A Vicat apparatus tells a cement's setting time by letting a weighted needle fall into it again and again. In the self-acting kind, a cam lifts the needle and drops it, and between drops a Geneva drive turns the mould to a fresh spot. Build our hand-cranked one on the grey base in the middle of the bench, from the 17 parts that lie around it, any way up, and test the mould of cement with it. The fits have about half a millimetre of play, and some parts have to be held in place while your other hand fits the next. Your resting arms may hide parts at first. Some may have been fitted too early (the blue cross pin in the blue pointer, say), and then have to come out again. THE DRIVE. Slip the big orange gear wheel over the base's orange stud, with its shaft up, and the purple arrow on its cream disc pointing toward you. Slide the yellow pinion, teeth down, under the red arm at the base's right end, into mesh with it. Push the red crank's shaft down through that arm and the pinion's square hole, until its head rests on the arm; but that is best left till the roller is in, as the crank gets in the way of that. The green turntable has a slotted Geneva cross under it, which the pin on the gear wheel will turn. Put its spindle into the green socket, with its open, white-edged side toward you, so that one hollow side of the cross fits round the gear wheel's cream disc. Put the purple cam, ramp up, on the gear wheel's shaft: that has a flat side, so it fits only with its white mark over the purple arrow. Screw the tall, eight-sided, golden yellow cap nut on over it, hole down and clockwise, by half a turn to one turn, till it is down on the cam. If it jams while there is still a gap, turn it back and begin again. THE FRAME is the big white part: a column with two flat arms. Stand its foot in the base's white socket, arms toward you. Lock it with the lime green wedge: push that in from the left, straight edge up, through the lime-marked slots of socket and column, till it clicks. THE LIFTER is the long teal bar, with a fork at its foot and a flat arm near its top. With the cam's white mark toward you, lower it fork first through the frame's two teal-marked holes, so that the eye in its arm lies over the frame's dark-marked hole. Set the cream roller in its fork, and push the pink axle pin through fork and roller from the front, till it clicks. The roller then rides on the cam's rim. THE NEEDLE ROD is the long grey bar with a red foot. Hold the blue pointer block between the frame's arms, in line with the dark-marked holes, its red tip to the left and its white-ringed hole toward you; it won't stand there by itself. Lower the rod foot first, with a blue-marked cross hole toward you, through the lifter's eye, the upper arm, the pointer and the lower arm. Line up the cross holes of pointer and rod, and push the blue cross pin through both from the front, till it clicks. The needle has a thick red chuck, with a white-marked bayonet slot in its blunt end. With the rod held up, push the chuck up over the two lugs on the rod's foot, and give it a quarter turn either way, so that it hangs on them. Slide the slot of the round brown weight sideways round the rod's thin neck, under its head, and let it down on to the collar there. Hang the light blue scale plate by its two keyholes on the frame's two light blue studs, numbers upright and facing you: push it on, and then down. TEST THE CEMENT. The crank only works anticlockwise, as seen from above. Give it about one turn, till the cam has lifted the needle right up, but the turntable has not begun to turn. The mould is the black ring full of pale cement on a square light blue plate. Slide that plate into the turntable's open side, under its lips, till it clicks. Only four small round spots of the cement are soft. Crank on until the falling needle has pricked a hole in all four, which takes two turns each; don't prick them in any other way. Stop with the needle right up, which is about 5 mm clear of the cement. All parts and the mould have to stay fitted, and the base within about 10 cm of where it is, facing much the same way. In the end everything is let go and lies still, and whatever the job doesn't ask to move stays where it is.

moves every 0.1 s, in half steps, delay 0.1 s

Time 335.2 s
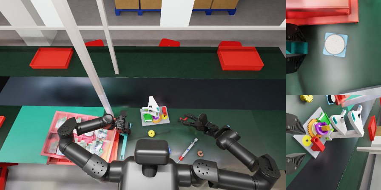C558 R568786372437553557567500574043e634714259 L456819352500600500599500490026e382725315

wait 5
L502488500502504496490
L504478502506506494490
L509452510513510487490
L517432509519516481490
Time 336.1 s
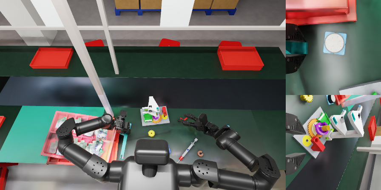C558 R568786372437553557567500574043e634714259 L457815353503600502599497486026e381724312

L517418513523518479490
L519414511523520479490
L525412513525520478490
L529412514525518477490
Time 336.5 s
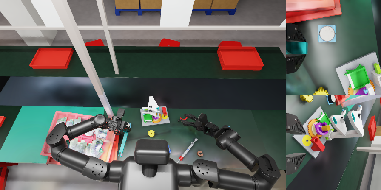C558 R568786372437553557567500574043e634714259 L460802354518597514595487473026e375720304

L535412514525518477490
L537412516525518478490
L545414513525520478490
L547414515525520478490
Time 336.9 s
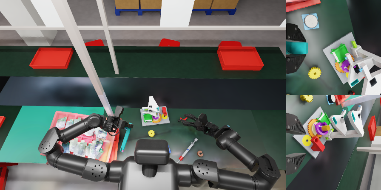C558 R568786372437553557567500574043e634714259 L467784356536589526587477457026e371717296

L549414515523520479490
L551412517523520479490
L555412517525518478490
L559412517525518477490e502504506
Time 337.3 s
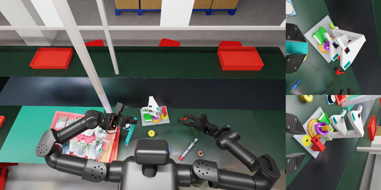C558 R568786372437553557567500574043e634714259 L479765360556575534574472439026e371715295

L561414512523520477490e505506514
L561416514523520477490
L559414517523520479490
L559414517523518479490
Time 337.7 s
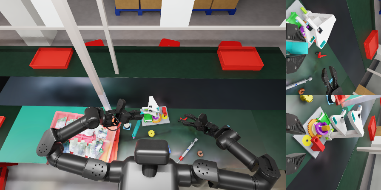C558 R568786372437553557567500574043e634714259 L492747362573558536559473424026e372715298

L559412519525518477490
L557416517523520477490
L555424519521518477490
L555426521523518477490
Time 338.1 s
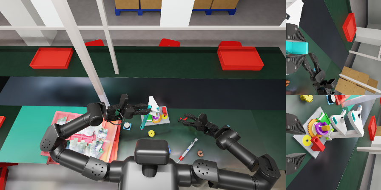C558 R568786372437553557567500574043e634714259 L503732365585542533545478413026e374715303

L551434523523520479490
L550438527521520479490e533528550
L542456538521518477490e535540548
L533472542519516477490
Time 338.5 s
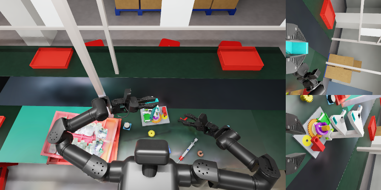C558 R568786372437553557567500574043e634714259 L516716370595520524526489404026e381718313

L518494531509510487490
L508508526506506492490
L504514526508506492490
L504520528506506494490
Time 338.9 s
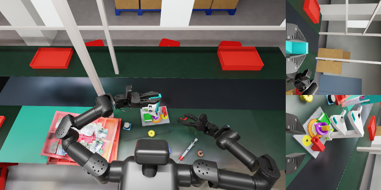C558 R568786372437553557567500574043e634714259 L519713375598509518519496402026e385723319

L503516522504504494490
L501510518504502496490
L501512514502504496490
L501508514504504496490
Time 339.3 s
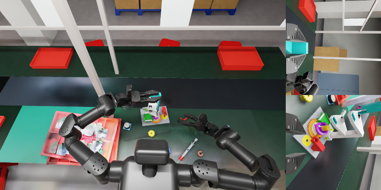C558 R568786372437553557567500574043e634714259 L520717380599505515515499401026e388727321

L501512514
L501510514504502496490
L500506508
L500506504
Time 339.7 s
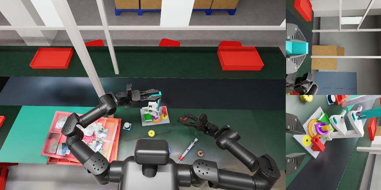C558 R568786372437553557567500574043e634714259 L520718383599501513513501401026e390729323

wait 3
L498502500
L498504502
L498510502
L498514500
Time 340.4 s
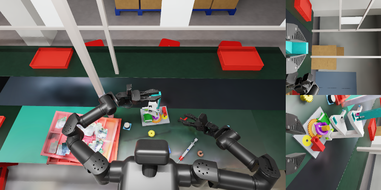C558 R568786372437553557567500574043e634714259 L520719383599501513513501401026e390729323

L500516500
L498516500
L498516500
L500516500
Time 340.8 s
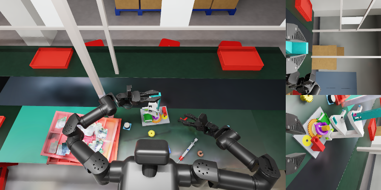C558 R568786372437553557567500574043e634714259 L520721383599501513513501401026e390730322

L498510502
L498506502
L500506502
L500506502
L500506502
L500506502
L500506502
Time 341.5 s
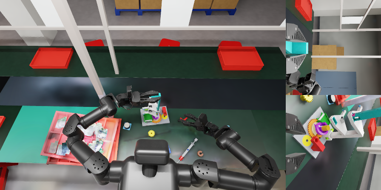C558 R568786372437553557567500574043e634714259 L520722383599500512512501401026e390731322

hold
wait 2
L498500502
L498504502
L498524502
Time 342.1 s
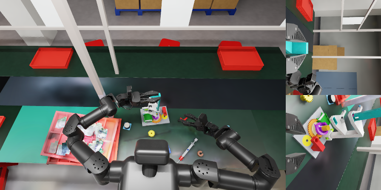C558 R568786372437553557567500574043e634714259 L520723383599501513513501401026e390731322

L500542500
L500552502
L500550500
L498544500
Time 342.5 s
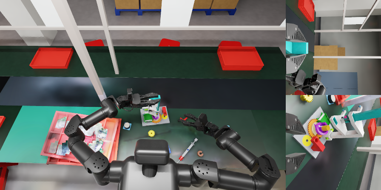C558 R568786372437553557567500574043e634714259 L520730383599501513513502401026e391734322

L498540500
L500530500
L500518500
L500512498
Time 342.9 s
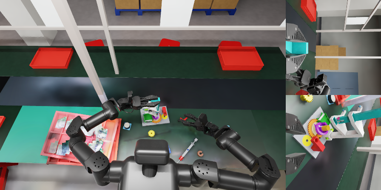C558 R568786372437553557567500574043e634714259 L520738384599501513513501401026e392737321

L500512498
L500516498
L498516498
L498516500
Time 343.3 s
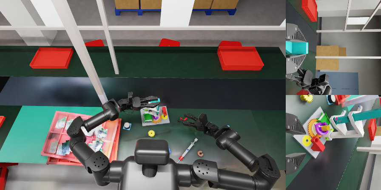C558 R568786372437553557567500574043e634714259 L520741384599501513513501401026e392738321

L500516500
L500510500
L500506500
L498506500
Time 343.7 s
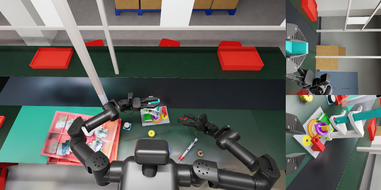C558 R568786372437553557567500574043e634714259 L520742383599500513513501401026e392739321

L498506500
L500506500
L500506500
L498506500
L498506500
hold
L500496500
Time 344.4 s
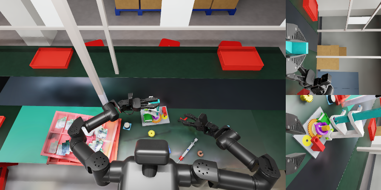C558 R568786372437553557567500574043e634714259 L520744383599501513513501401026e392740321

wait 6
L498500500
L496504500
L498510500
L498516502
L500530502
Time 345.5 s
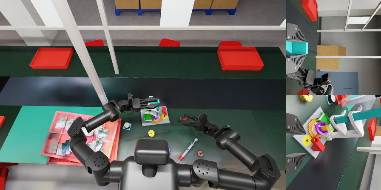C558 R568786372437553557567500574043e634714259 L519744383599500513513501401026e392740321

L500544502
L498556502
L498558502
L498556502
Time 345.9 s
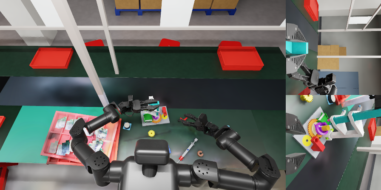C558 R568786372437553557567500574043e634714259 L519751383599500512512502401026e394743321

L500548502
L500540502
L500524500
L498522500
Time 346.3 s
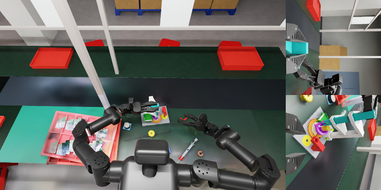C558 R568786372437553557567500574043e634714259 L520758384599500513513502401026e395746320

L500520500
L500524500
L500522500
L500520500
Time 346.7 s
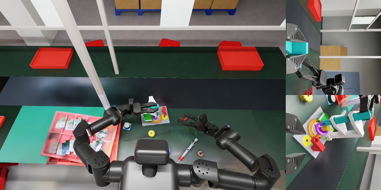C558 R568786372437553557567500574043e634714259 L519762384599500513513501401026e396748320

L500522500e506518494
L500518500e504516494
L498508502
hold
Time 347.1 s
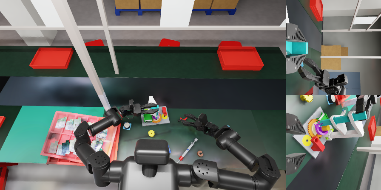C558 R568786372437553557567500574043e634714259 L519765384599501513513501401026e397750320

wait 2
L500502500498500500514
L500502500498500500510
L500502500498500500508
hold
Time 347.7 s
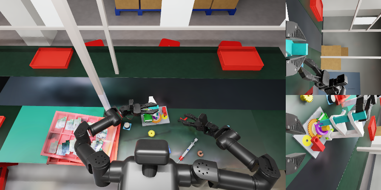C558 R568786372437553557567500574043e634714259 L519765384599501513513501401033e397750319

hold
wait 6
L492500496
L482500495
L460500494
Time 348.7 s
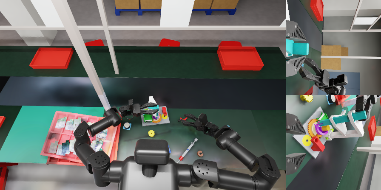C558 R568786372437553557567500574043e634714259 L518765383599501513513500401034e396749319

L444498493
L432498494
L429496492
L458498496
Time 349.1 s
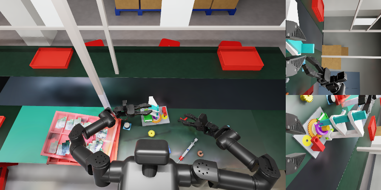C558 R568786372437553557567500574043e634714259 L506765382599501513513500401034e390747314

L473484488497496510500
L470468472493496518500
L485482457491494525500
L513512443490492531500
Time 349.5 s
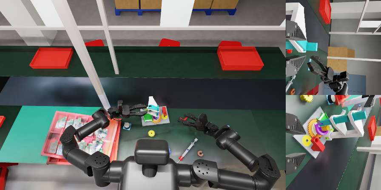C558 R568786372437553557567500574043e634714259 L499763378598512516516497401034e382740308

L524528430488494531507
L522532433488494529507e483482477
L517520455493496518505e491496486
L518518459493496516505
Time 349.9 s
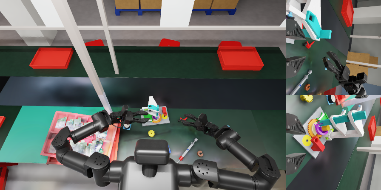C558 R568786372437553557567500574043e634714259 L502770366592534519523492403039e377734303

L517532453489492525500
L515520457493496518500
L515518457493496518505
L517534453490494527500
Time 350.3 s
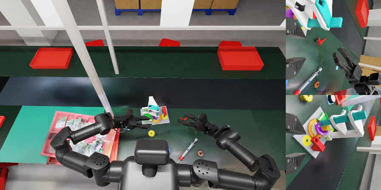C558 R568786372437553557567500574043e634714259 L505775359586546520528489405043e376733303

L519520457495498518500
L518520461495496518505
L517534451489492525500
L519522457493498518500
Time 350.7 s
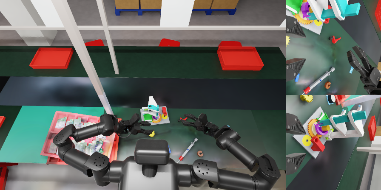C558 R568786372437553557567500574043e634714259 L508783349574564521537487408048e380733308

L518524461493498520500
L517536453492494527500
L516526461493496518500e542524540
L514528461491496519500e546526537
